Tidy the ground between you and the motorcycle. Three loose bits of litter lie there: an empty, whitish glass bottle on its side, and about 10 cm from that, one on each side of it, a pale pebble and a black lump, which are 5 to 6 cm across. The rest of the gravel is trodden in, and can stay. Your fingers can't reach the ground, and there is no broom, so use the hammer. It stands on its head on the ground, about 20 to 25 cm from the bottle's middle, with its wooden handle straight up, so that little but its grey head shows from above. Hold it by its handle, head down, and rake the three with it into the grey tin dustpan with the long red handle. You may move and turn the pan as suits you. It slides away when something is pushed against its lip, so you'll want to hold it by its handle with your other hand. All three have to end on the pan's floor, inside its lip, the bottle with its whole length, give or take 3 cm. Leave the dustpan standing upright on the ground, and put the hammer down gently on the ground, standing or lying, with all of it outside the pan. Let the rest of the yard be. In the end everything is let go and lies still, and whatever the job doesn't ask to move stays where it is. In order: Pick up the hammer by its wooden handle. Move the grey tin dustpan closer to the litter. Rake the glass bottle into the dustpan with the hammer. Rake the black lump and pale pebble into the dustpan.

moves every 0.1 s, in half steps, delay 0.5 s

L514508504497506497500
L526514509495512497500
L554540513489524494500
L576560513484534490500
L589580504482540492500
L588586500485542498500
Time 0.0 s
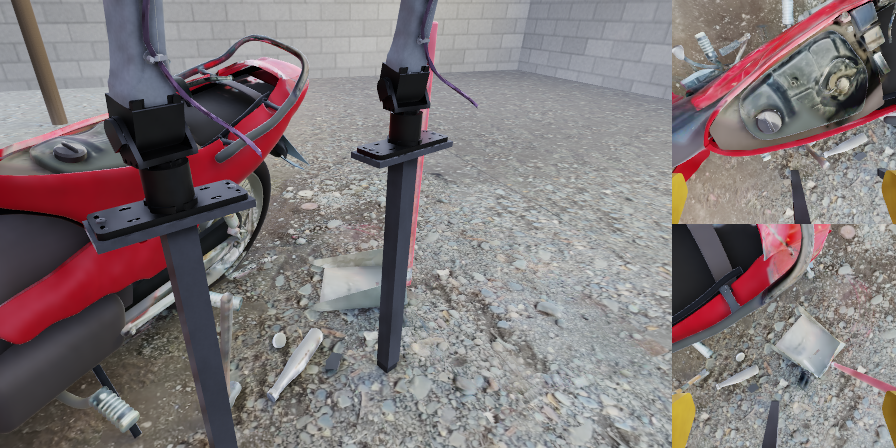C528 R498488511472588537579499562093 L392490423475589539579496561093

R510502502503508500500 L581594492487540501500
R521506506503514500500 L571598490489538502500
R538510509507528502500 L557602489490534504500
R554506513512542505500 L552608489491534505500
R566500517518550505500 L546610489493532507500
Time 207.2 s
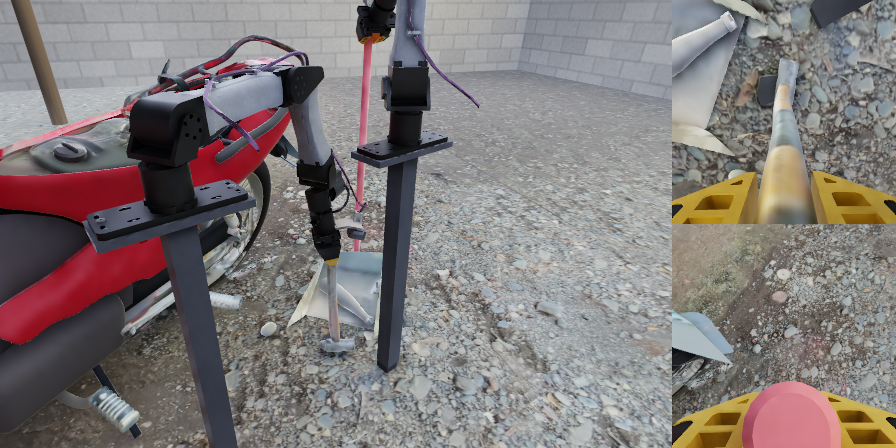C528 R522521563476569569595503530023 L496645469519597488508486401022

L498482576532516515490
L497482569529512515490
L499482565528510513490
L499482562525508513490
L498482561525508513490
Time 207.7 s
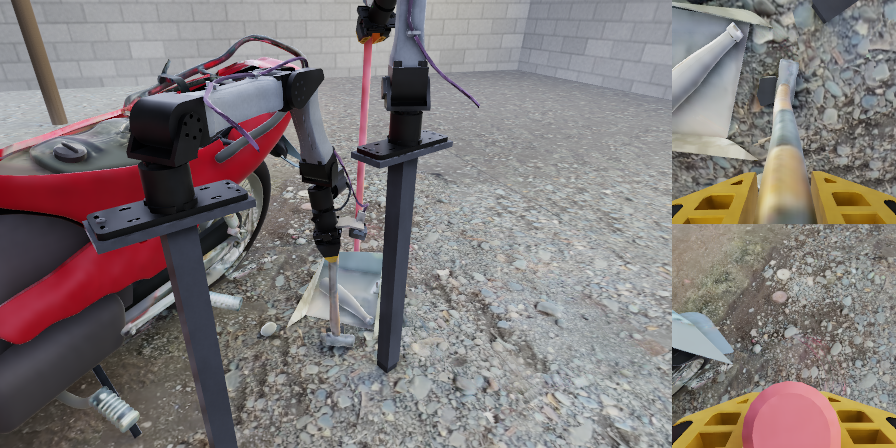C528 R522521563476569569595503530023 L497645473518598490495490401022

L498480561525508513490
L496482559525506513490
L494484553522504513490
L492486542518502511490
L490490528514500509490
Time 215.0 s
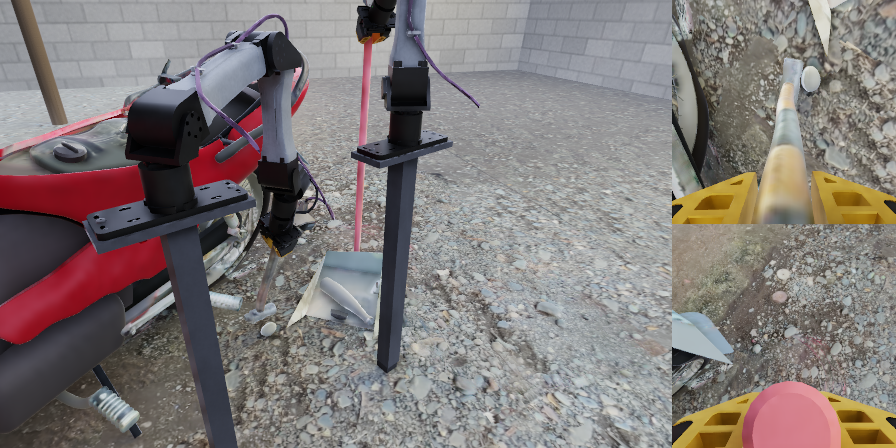C528 R522521563476569569595503530023 L460638471481593530571534438022

L492496497500500506490
L493498498
L495498497
L495498497
L495498497
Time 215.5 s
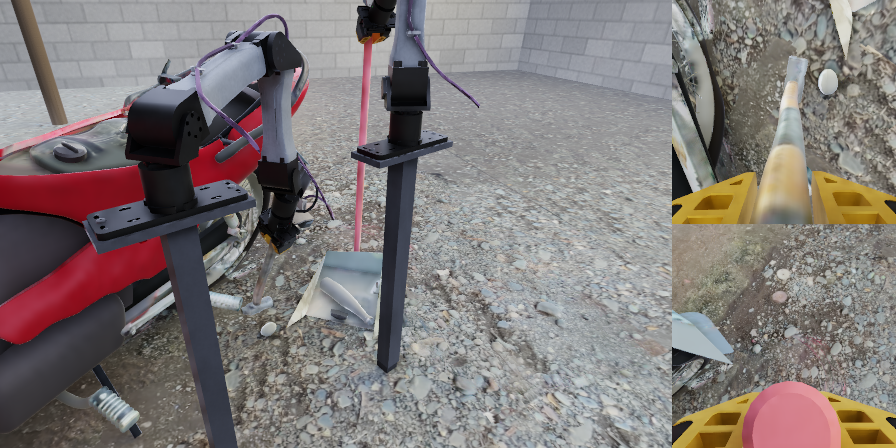C528 R522521563476569569595503530023 L458637473477591534570539441022

L495498497
L493498495
L495498497
L495498497
L493498498
L490512495500496506490
L489526494501494504490
L488540495501492504490
L486554493501488504490
L489550499501488501490
L493540504503490500490
L495530510504490502490
L495526515506492500490
L496518517506492500490
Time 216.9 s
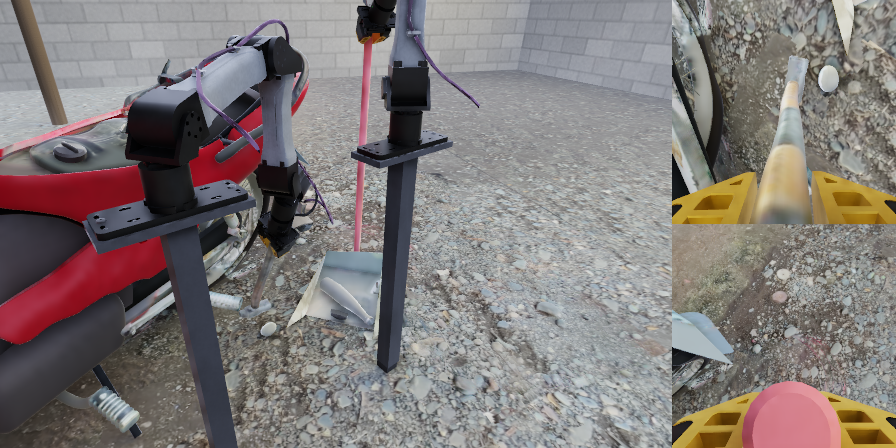C528 R522521563476569569595503530023 L457641472476591532571540441022

L494510511504494502490
L493506507503494503490
L493506504
L491506502
L491506502
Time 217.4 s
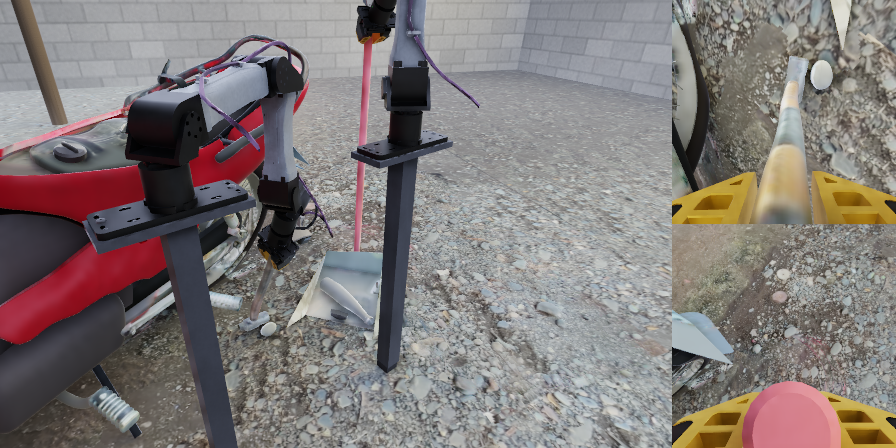C528 R522521563476569569595503530023 L457648471476592532573539443022

L491504502
L492502499
L490500498
L490500498
L490500498
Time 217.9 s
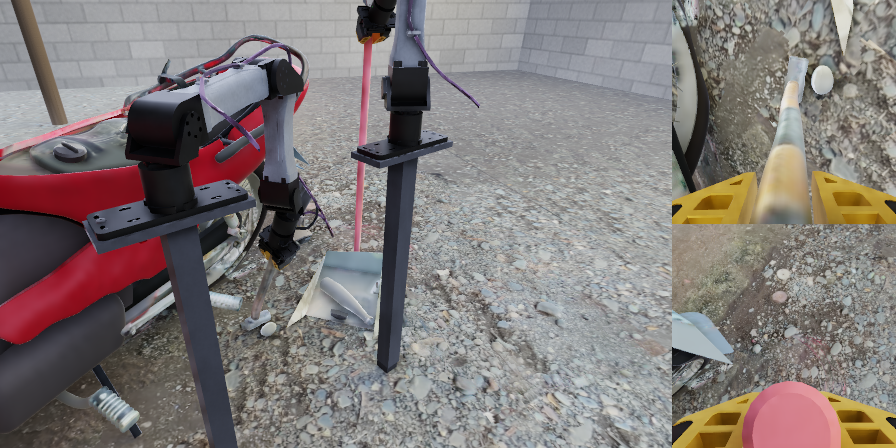C528 R522521563476569569595503530023 L458648472476591532573539445022

L490500498
L490498498
L490498495
L498496489498498504490
L507496481499496501490
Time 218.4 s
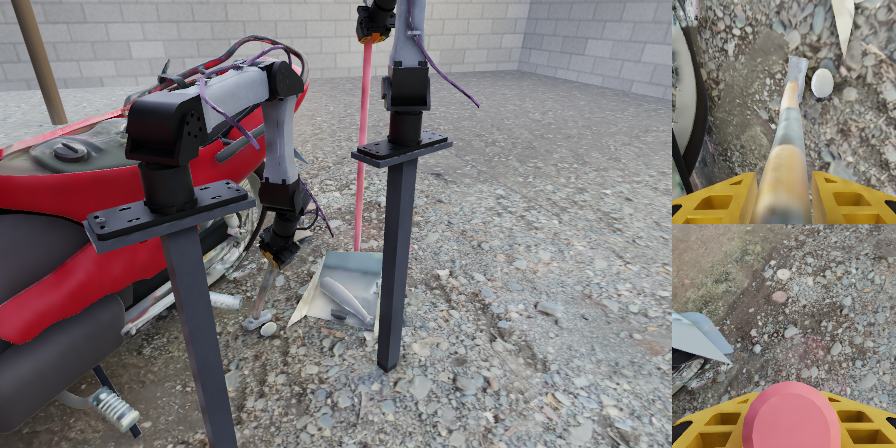C528 R522521563476569569595503530023 L458649473476591532574539445022

L516494470497494500490
L524494460496492501490
L531492451494492500490
L537490446492494499490
L537488446490492498490
L537486446488490495490
L538484450488486492490
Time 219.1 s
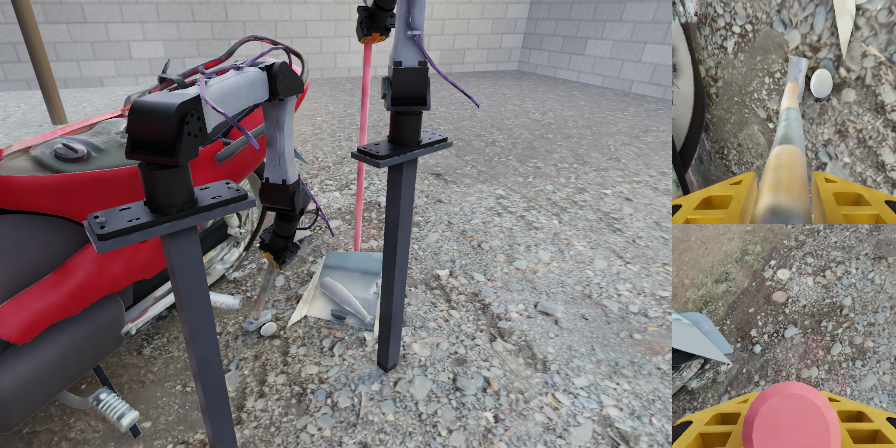C528 R522521563476569569595503530023 L458649472475591532577539449022

L541482453485482489490
L545480457484478488490
L548478460480474486490
L553476466480472483490
L555474465477472480490
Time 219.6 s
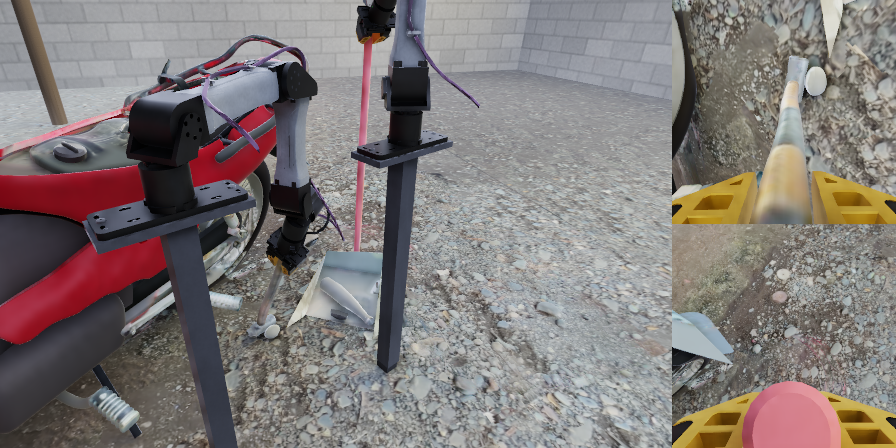C528 R522521563476569569595503530023 L464649467474591532580539455023

L556474467477472477490
L562474467477474475490
L564474467476476473490
L567474467478480472490
L563476466476486473490
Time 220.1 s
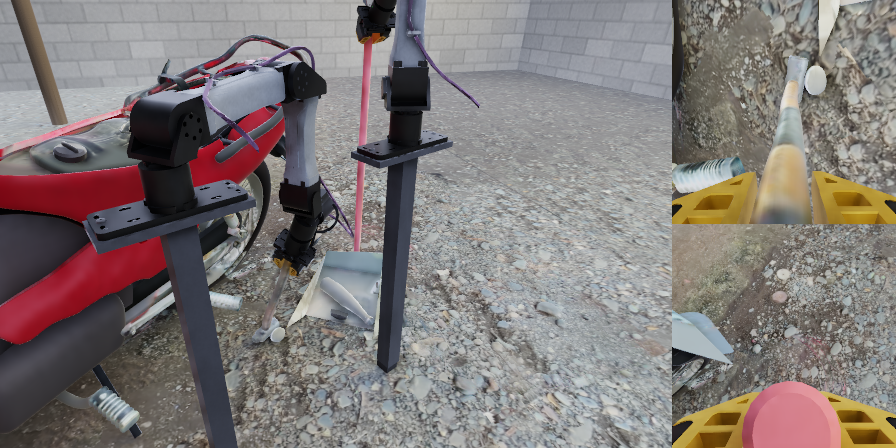C528 R522521563476569569595503530023 L468649465472592528588536469023

L557478465476492476490
L556478467477498477490
L553480466477500477490
L553480466476502479490
L553480466476502479490
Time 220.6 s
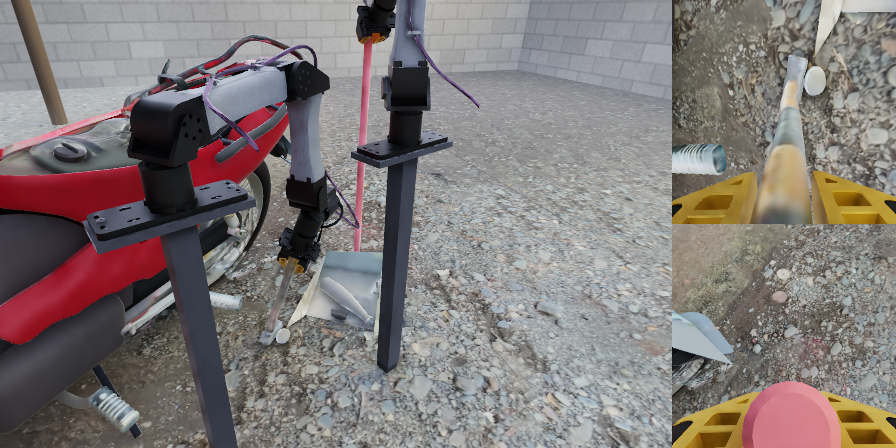C528 R522521563476569569595503530023 L470648465472593524593532483022

L550482466477504480490
L537486470480504483490
L518490476484502490490
L495496483487500498490
L477500483491498505490
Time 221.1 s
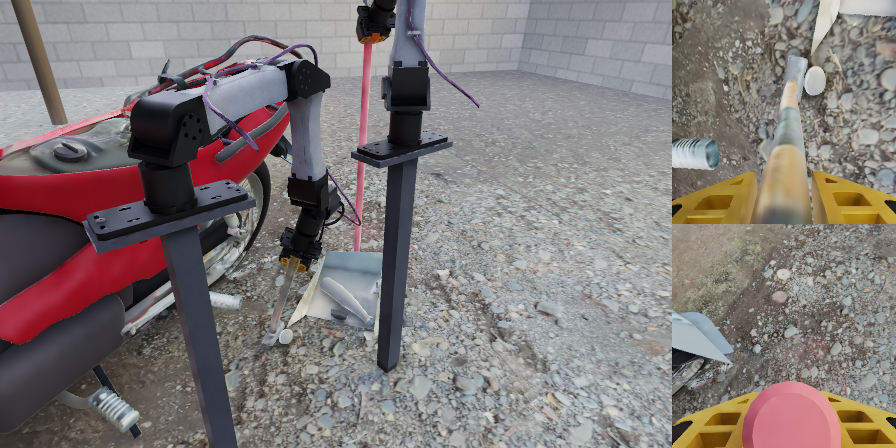C528 R522521563476569569595503530023 L472647465474594522594529485022

L473504481494500508490
L474504483494500508490
L477504489497500508490
L485502498498500507490
L491502502
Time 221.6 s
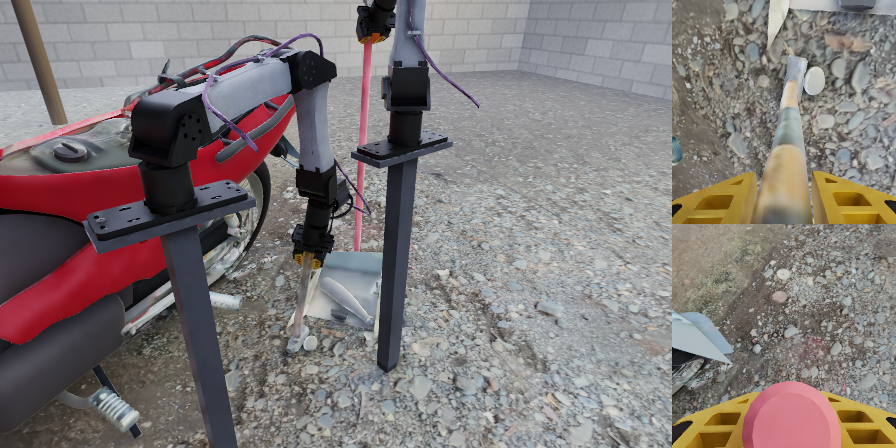C528 R522521563476569569595503530023 L481645463485598517597518481022

L498502507
L502502506
L505502506
L505504506
L505502506
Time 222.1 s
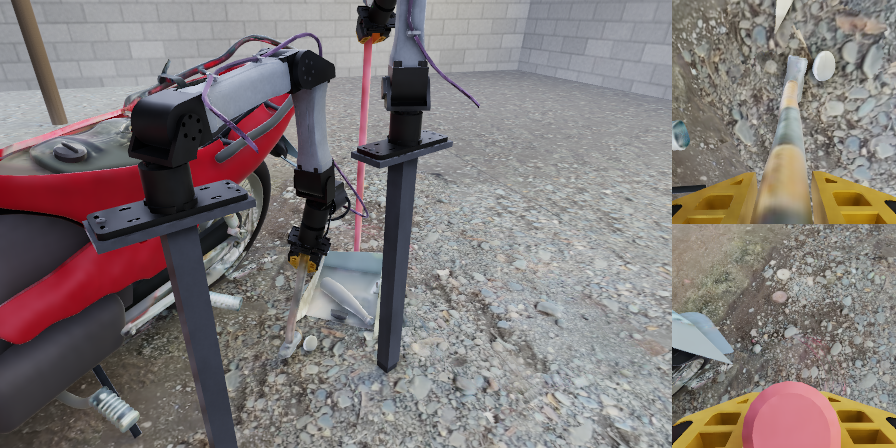C528 R522521563476569569595503530023 L478645460481597513596521482022

L505502506
L504504504
L504502504
L504502502
L503502500
L503502500
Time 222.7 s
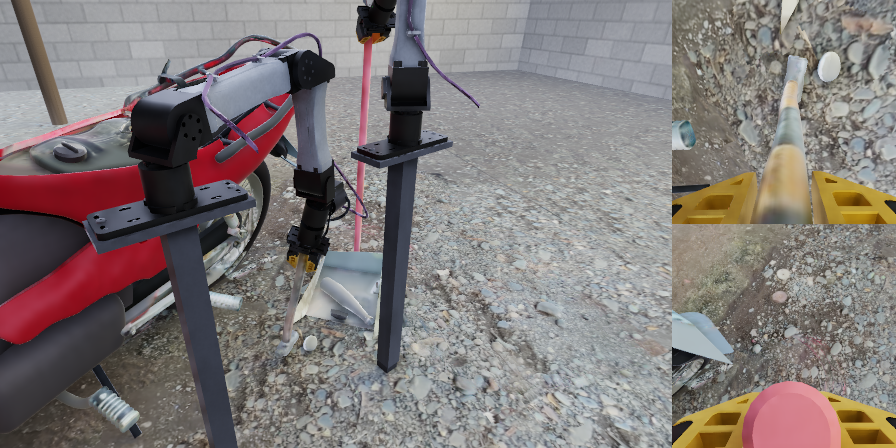C528 R522521563476569569595503530023 L477645460481597513596522481022

hold
hold
L500504497
L499504496
L499504496
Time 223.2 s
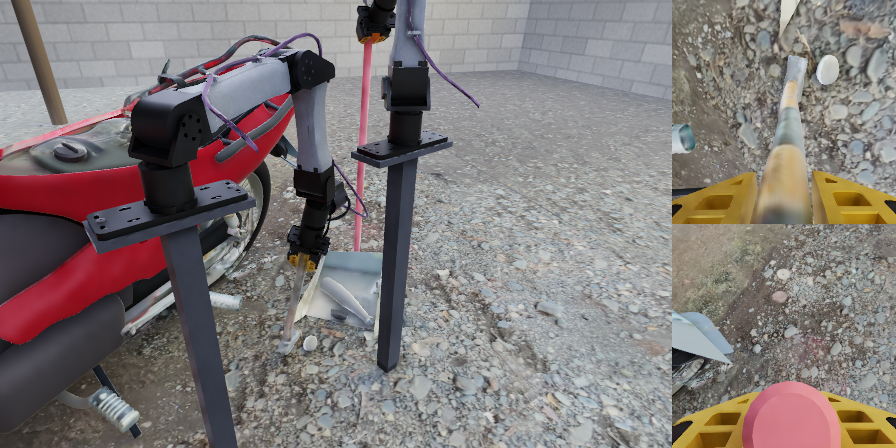C528 R522521563476569569595503530023 L478645461481597515596521481022

L499504496
L496490490497502497490
L493478483497504497490
L489460470496516493490
L485440462495526491490
L490440461492546488490
L498452467494562484490
L509472476496574480490
L517482483496582477490
L527486492493588474490
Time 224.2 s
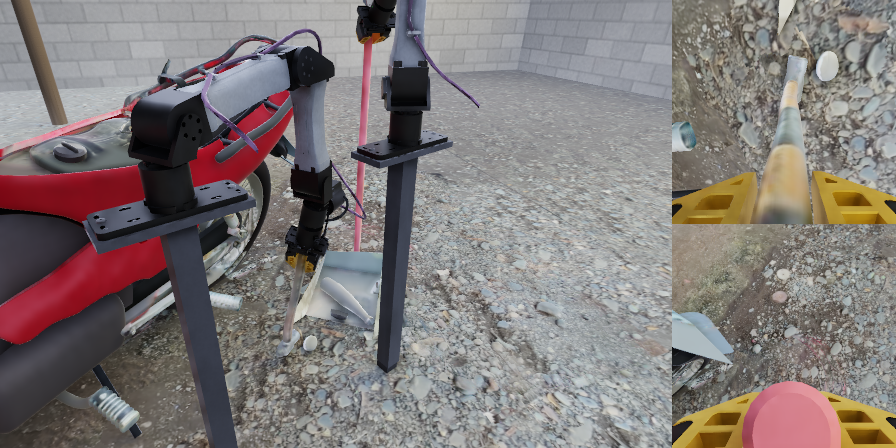C528 R522521563476569569595503530023 L476642456483598514595520475022

L534484496492592473490
L541482501490592471490
L545482500489594472490
L552484499486590472490
L557488498483588475490
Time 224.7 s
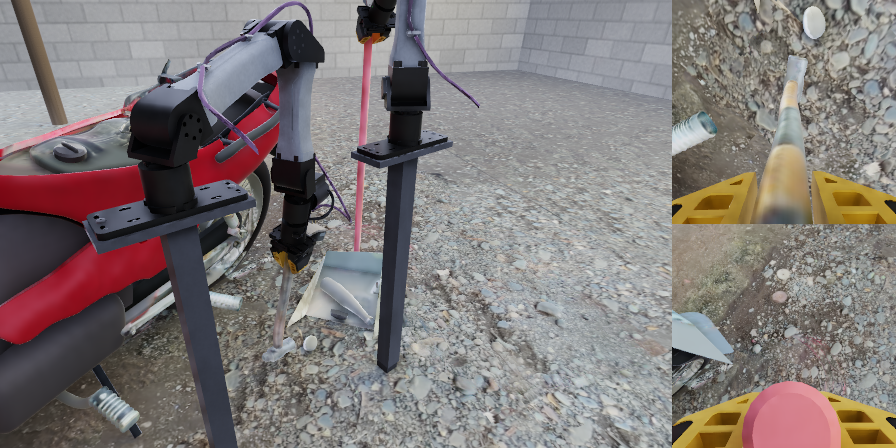C528 R522521563476569569595503530023 L471637448491599510578513438022

L559496501483576475490
L558504496480564475490
L553518490480550478490
L548534482477540480490
L542550469476530482490
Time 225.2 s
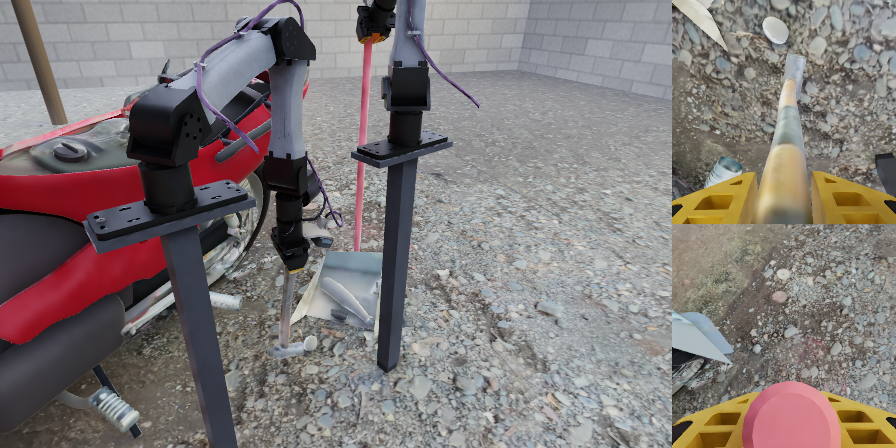C528 R522521563476569569595503530023 L473637449500600505536504407022

L532562455471524483490
L524552439471516483490
L520540429471510483490
L517528426471506483490
L518526430473504481490
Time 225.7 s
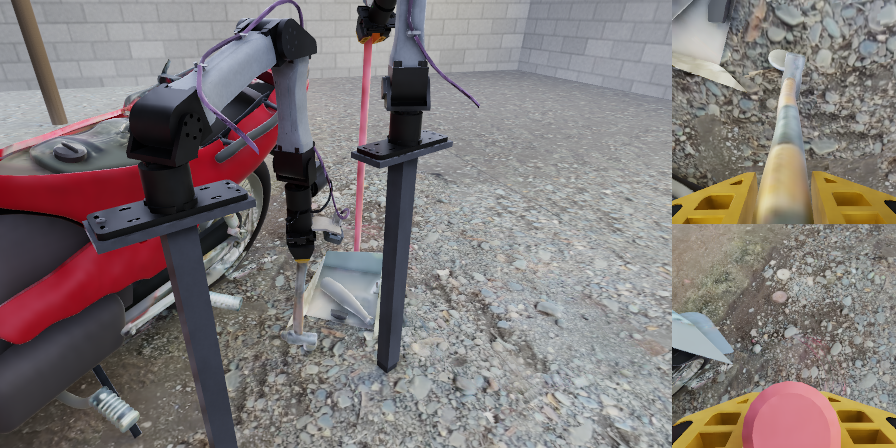C528 R522521563476569569595503530023 L479637460503600504507504400022

L522526438476504482490
L525526443477502480490
L524522449480502480490
L527514458483500481490
L529506469486500481490
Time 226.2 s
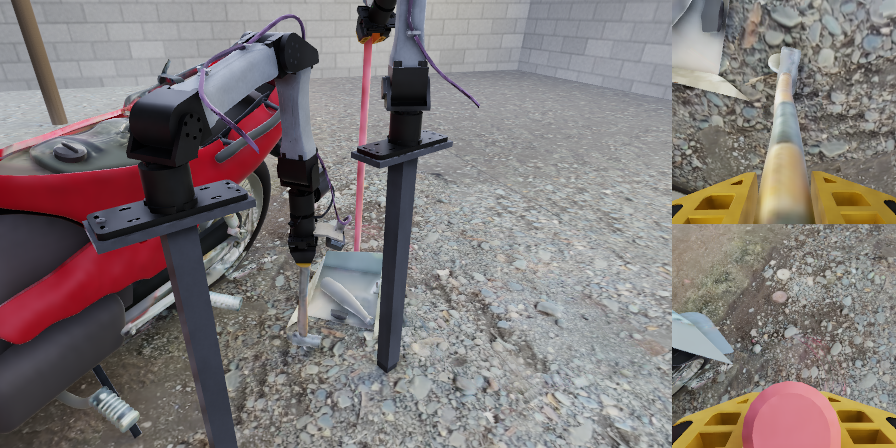C528 R522521563476569569595503530023 L479640459501600501500501400022

L528498480490500482490
L525494489494500487490
L520494493495500488490
L514494495496500493490
L509494498498498494490
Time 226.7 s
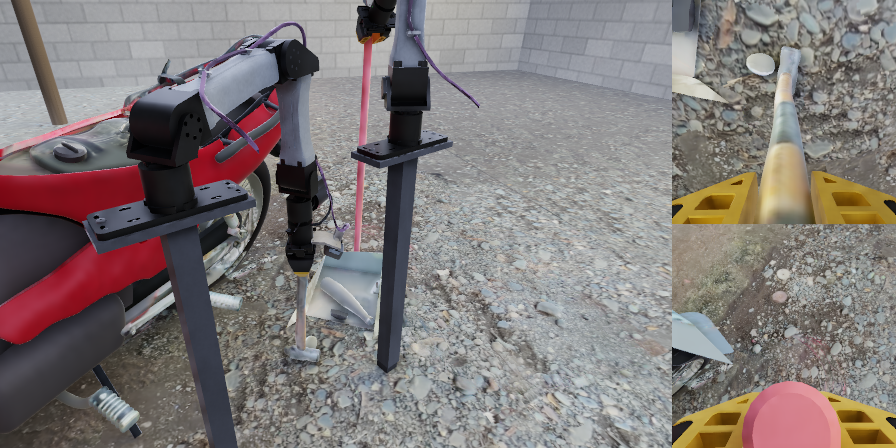C528 R522521563476569569595503530023 L479644454503600494500494400022

L504496499
L503496500
L501496501
L501496501
L501496501
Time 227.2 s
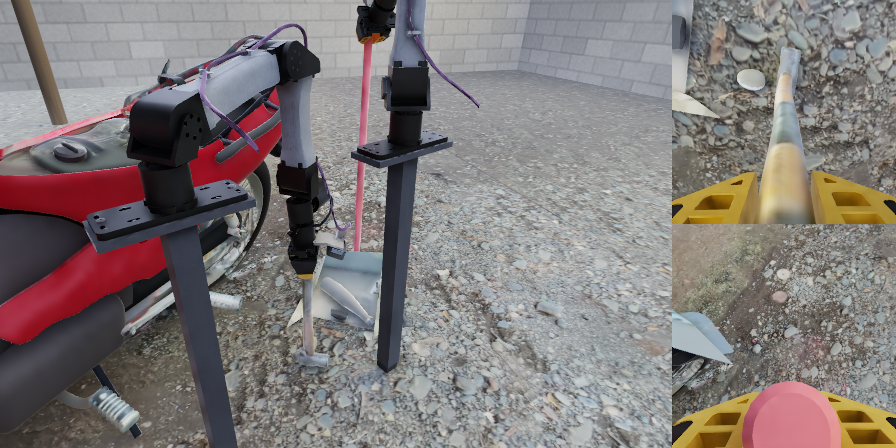C528 R522521563476569569595503530023 L482644452508599492499492400022

L501496501
L501496501
L501496501
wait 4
L500496516
L501496531500500503490
L504496550501502504490
L507498566502502506490
L508502578505502506490
L503508582507502505490
L497516578505502506490
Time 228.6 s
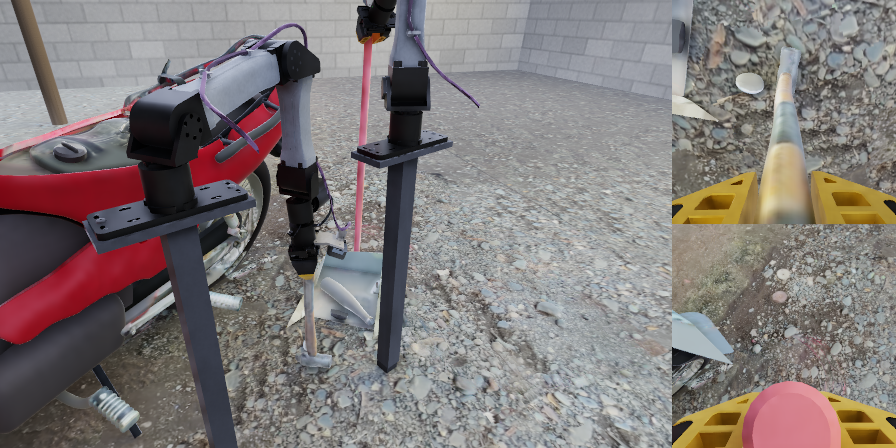C528 R522521563476569569595503530023 L482644452509599491499491400022

L490522567502504509490
L484526551499506511490
L482526540498510513490
L482524537498512513490
L483522541499514511490
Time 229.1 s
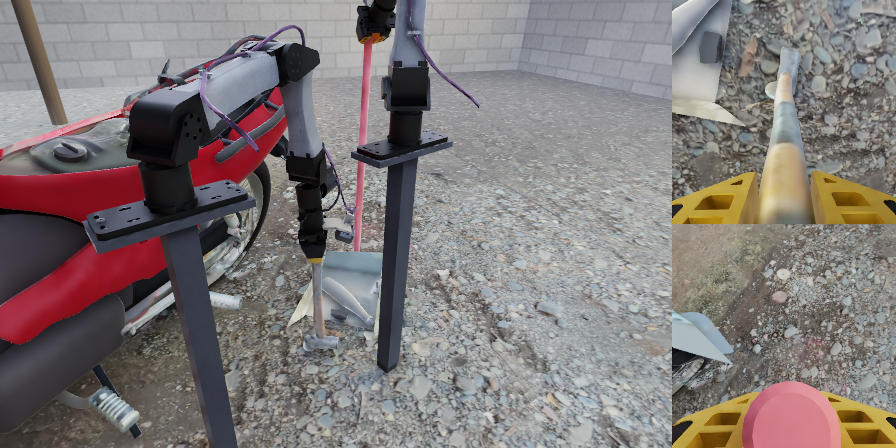C528 R522521563476569569595503530023 L488640468511599495500495400022

L487516549506516510490
L492510558512518508490
L496502565517520507490
L499498571521520506490
L496498562520516504490
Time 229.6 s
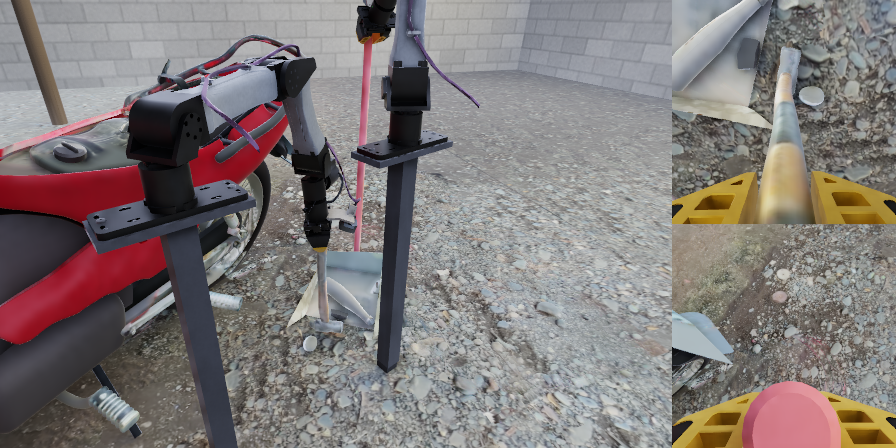C528 R522521563476569569595503530023 L489642479510599495498495400022

L493500552517510504490
L489504542514508507490
L488508535512506505490
L488508532511504506490
L488508532511504506490
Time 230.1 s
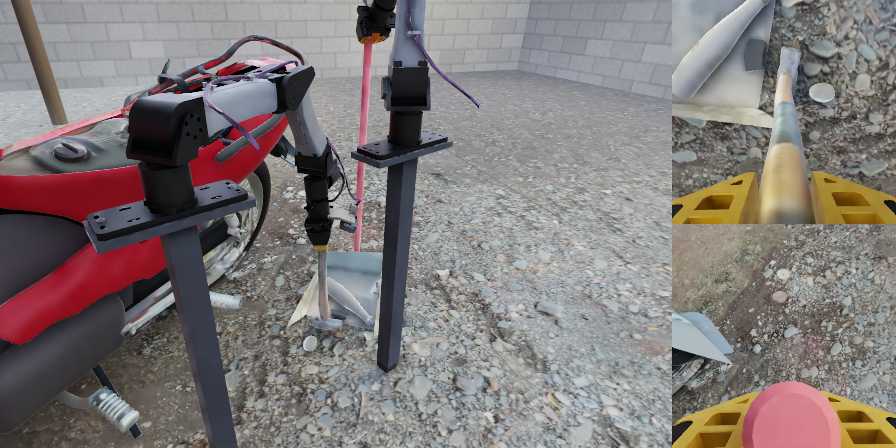C528 R522521563476569569595503530023 L490642484509600496490497401022

L491506532512504505490
L492498531512502505490
L495492528511500504490
L503492524508500501490
L507492520507500499490
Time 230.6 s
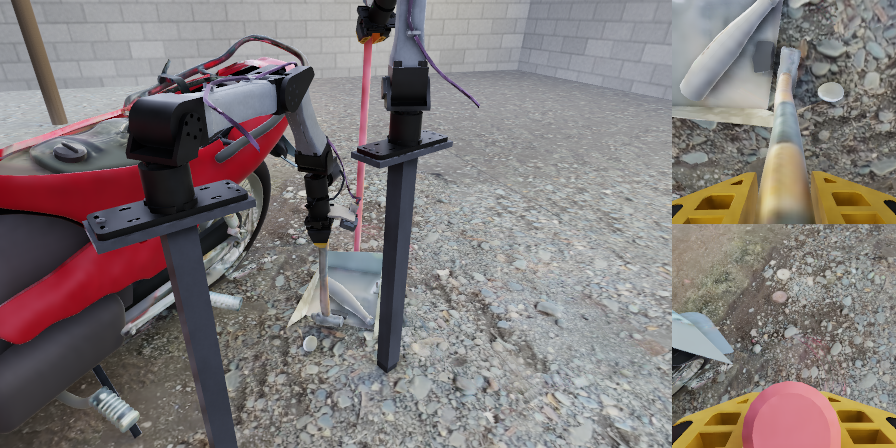C528 R522521563476569569595503530023 L490643485509600497488498401022

L509494513506500498490
L508498503
L506500498
L504502496
L504502496
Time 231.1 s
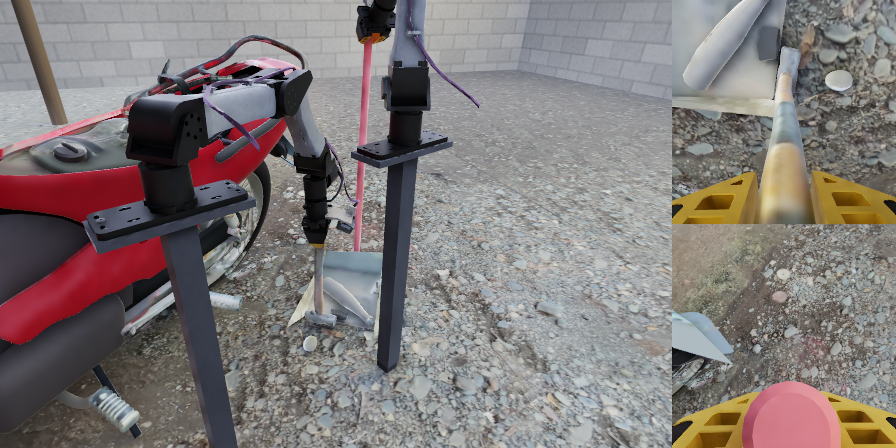C528 R522521563476569569595503530023 L488643488505600500487501401022

L503502497
hold
L501490492499500499490
L499478487496498498490
L496458477492498499490
L497430476490496501490
L498418470489494499490
L495418461486494499490
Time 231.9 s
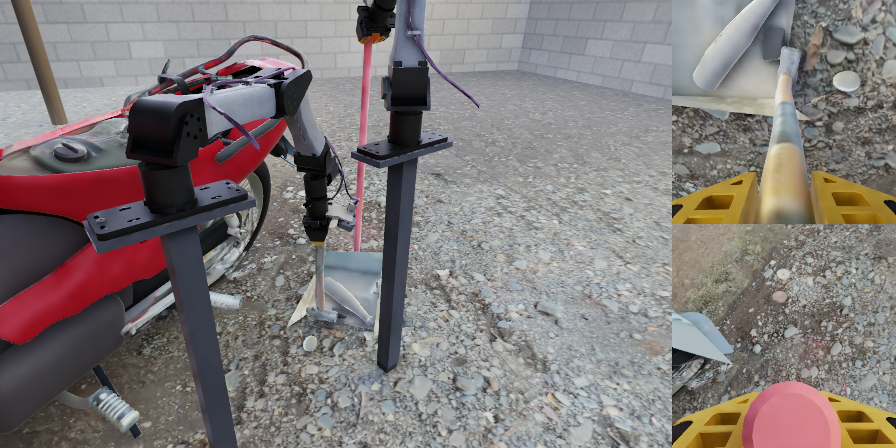C528 R522521563476569569595503530023 L488643489506600502487503401022

L495428459487492498490
L496436456487492498490
L494444451486490496490
L491450444485490498490
L488456436482490497490
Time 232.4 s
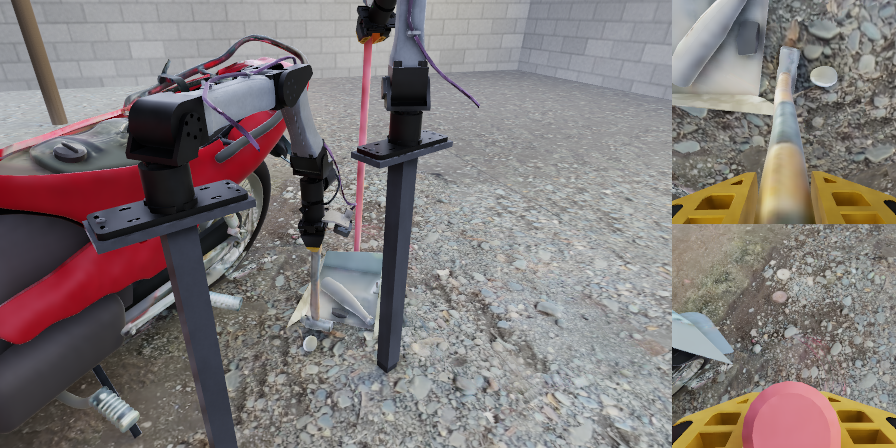C528 R522521563476569569595503530023 L484642479504600495488495401022

L485460425477490499490
L483470427477490499490
L485478428476490500490
L491496444477492499490
L493510456480492499490
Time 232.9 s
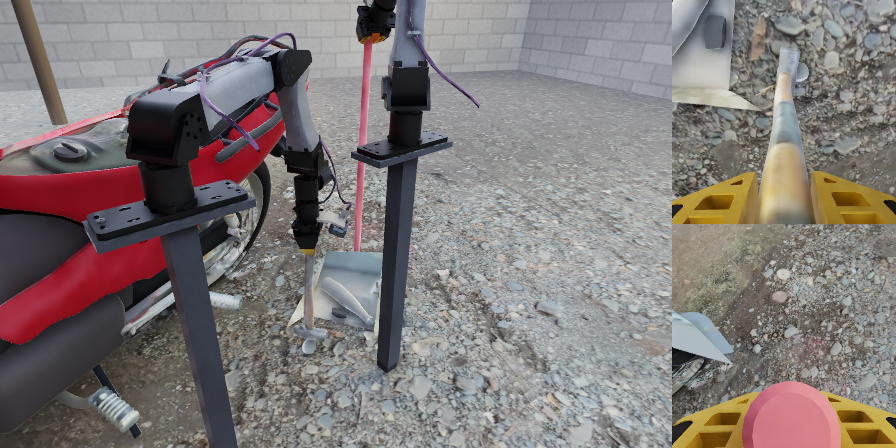C528 R522521563476569569595503530023 L481639470504599490491491401022

L498518470482492497490
L497528473480494499490
L496532474480494499490
L491532465477494501490
L486532454476494503490
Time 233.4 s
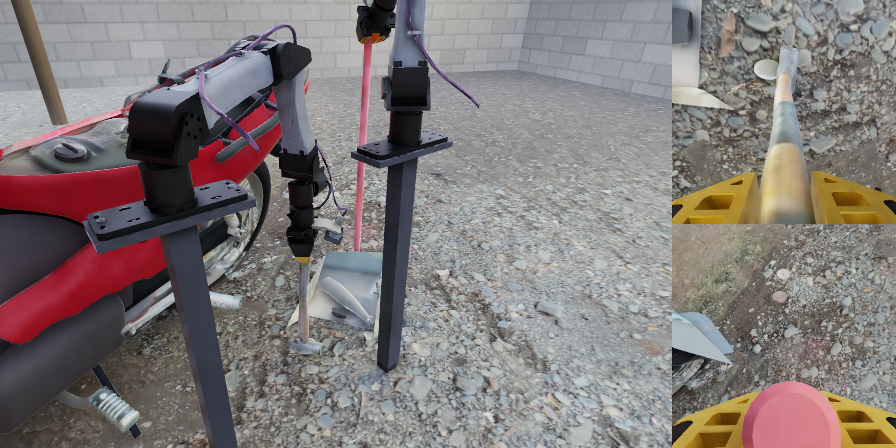C528 R522521563476569569595503530023 L479639462504599486492486401022

L485536452476494503490
L483536448476494503490
L484536445476494503490
L481536442477494501490
L481536442479494503490
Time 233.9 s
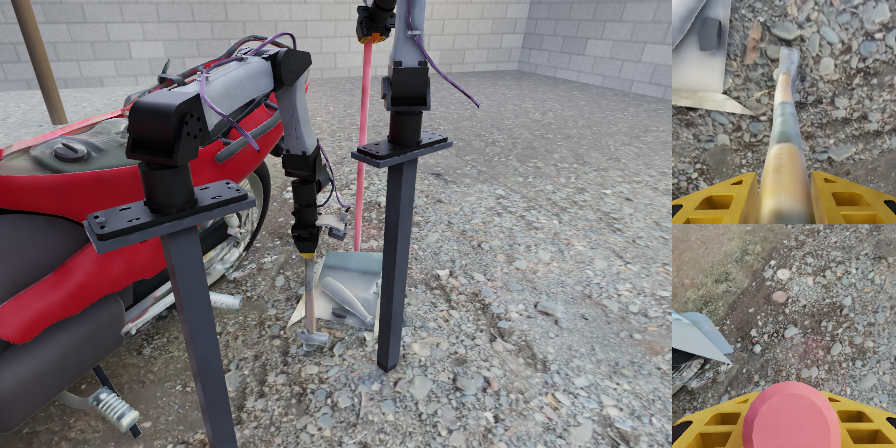C528 R522521563476569569595503530023 L482641470506599490493491401022

L481536439479494503490
L481536442479494503490
L481534442479496503490
L482534441480496502490
L484534440480498502490
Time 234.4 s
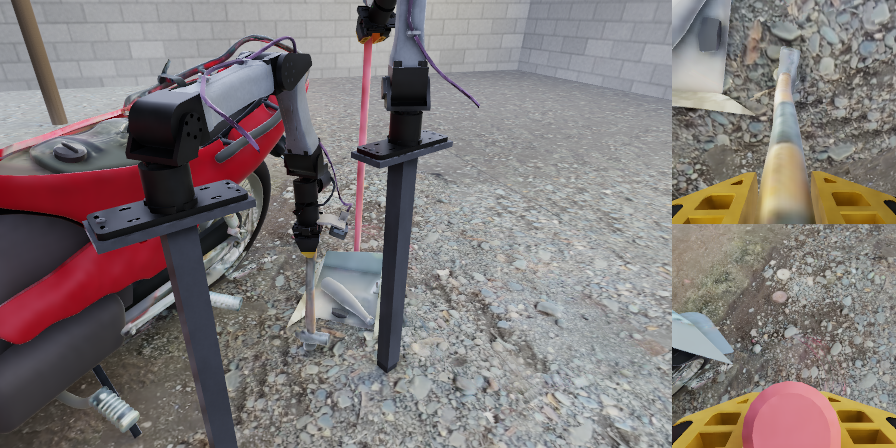C528 R522521563476569569595503530023 L483641470506599489493489401022

L485532438481500503490
L485532441481500503490
L484532440483500505490
L484532440483500505490
L500500500500500500490
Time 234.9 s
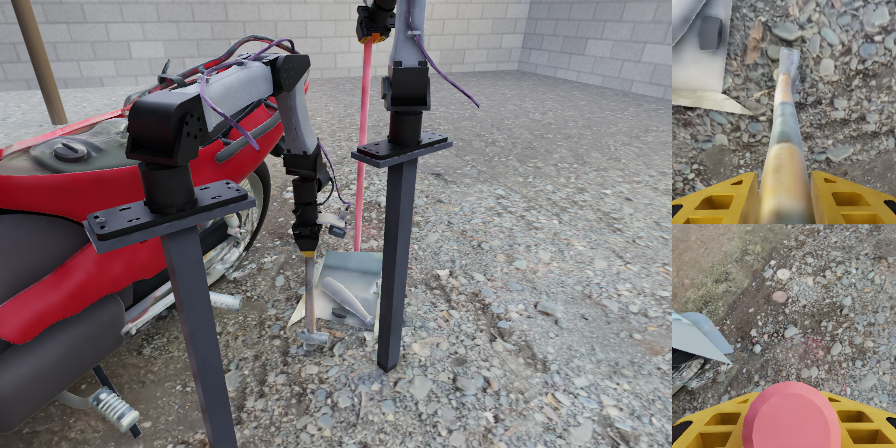C528 R522521563476569569595503530023 L482641471507599488495488401022

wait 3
L502486496
L500472494
L502448490500502503490
L505426488
L502418475497502505490
L498408464493502507490
L493414453488502508490
L496414456488502505490
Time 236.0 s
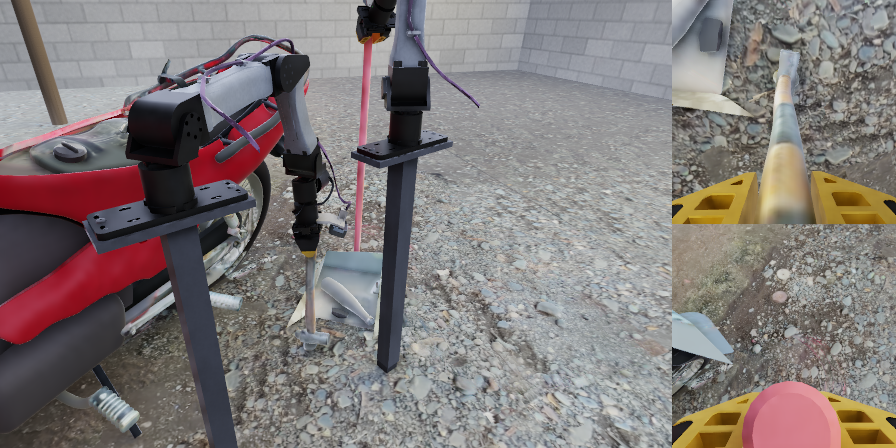C528 R522521563476569569595503530023 L482641471508599488496489401022

L500416470494502502490
L508414488499502499490
L519424521506504498490
L528436544510504494490
L533446564513504494490
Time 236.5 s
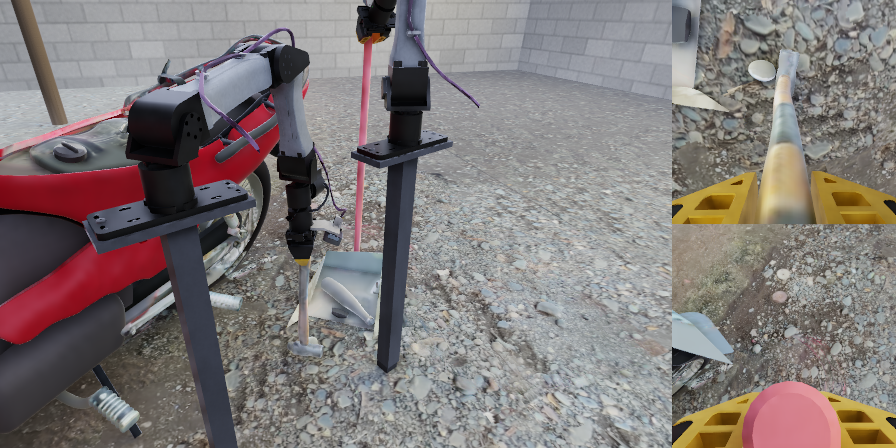C528 R522521563476569569595503530023 L477642457505598481497481402022

L534458566512504495490
L529456554507504496490
L521458532
L510460505
L502462485490504504490
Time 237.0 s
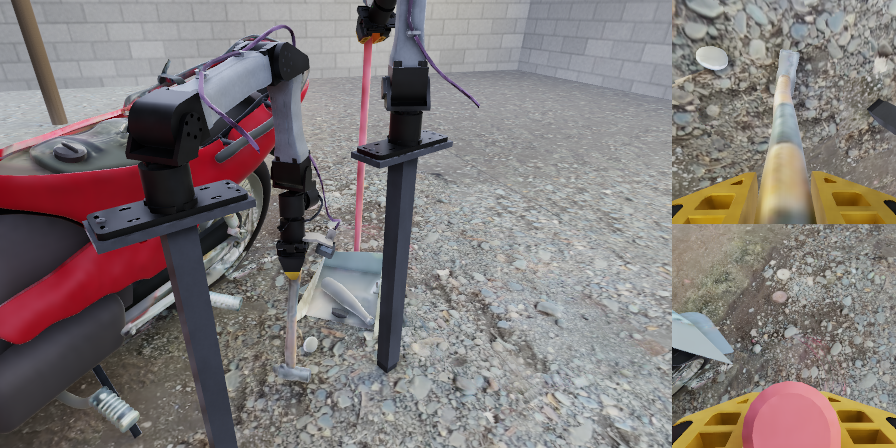C528 R522521563476569569595503530023 L475642450503597476497476403022

L499462477486504505490
L499462477486504505490
L500464482487502503490
L504464489491502502490
L504466499
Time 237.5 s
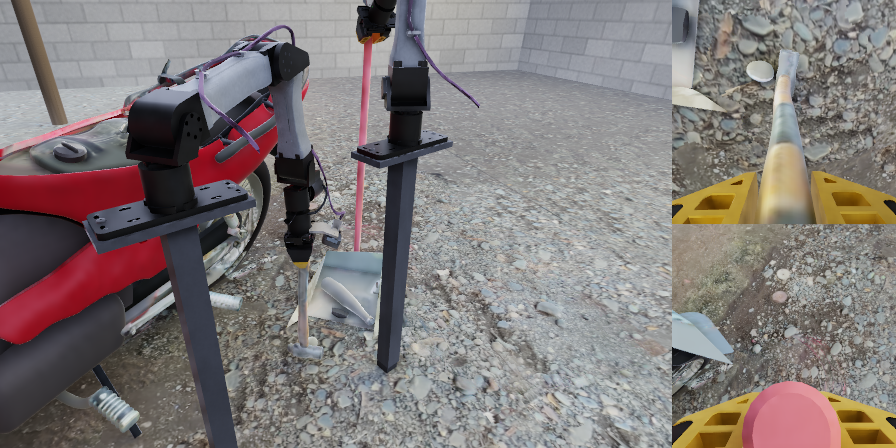C528 R522521563476569569595503530023 L478641460507599486497486401022

L506468510
L507476517
L506488519
L503498513
L498506504
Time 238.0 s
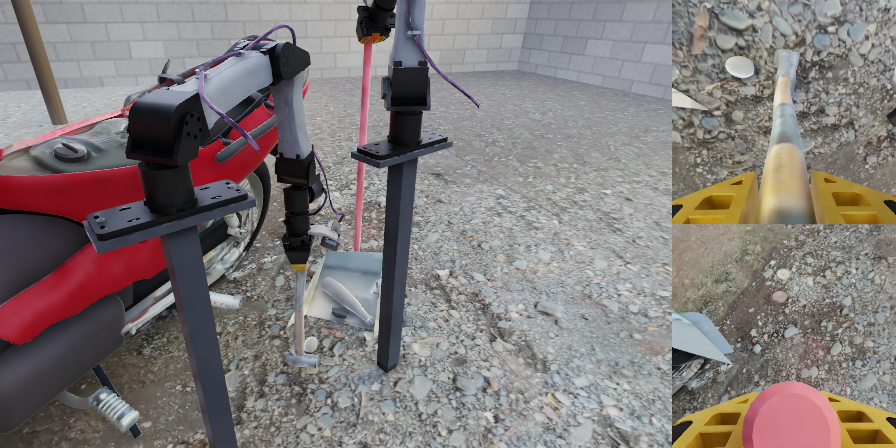C528 R522521563476569569595503530023 L477640454504597478496478402022

L497508500
L497508497
L497508497
L497508497
L497508497
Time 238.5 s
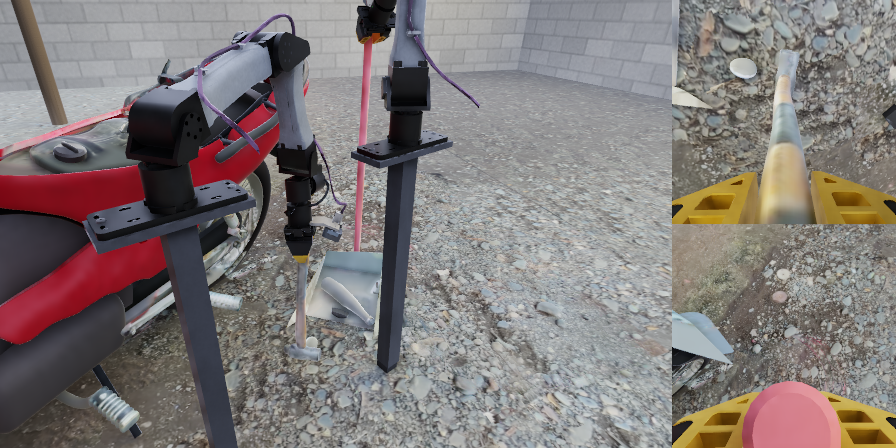C528 R522521563476569569595503530023 L479636457505598480496480402022

L497508497
L497508497
L499508499
L497508497
L500516506
L501526513500498500490
L502534520500498497490
L502542520
L498542510
L494540500494496500490
L491538490492496499490
L488536484490496501490
L487530482490496501490
L488524484493496501490
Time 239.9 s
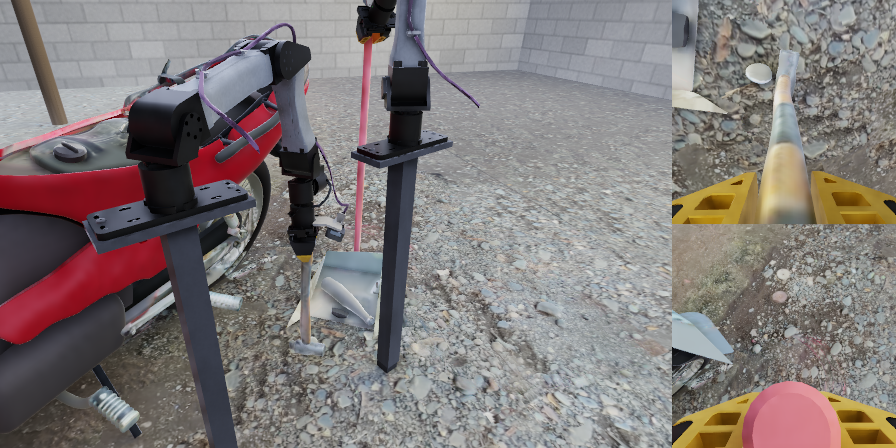C528 R522521563476569569595503530023 L481640463507598484495484401022

L491520487494496500490
L492514491
L492512494
L492512494
L493512493
